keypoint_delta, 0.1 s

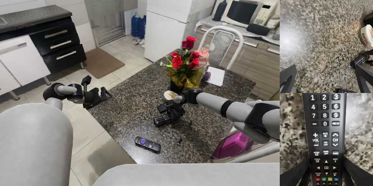R 186 676 460, -16 98 -6, -33 1 94, 45. L -179 533 462, 49 71 51, 82 -57 0, 89. Base. Camera 701, 1 72 69, 100 -1 0

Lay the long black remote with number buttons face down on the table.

R502483504485496504499500478 L500500500499500500499500500 B500500500
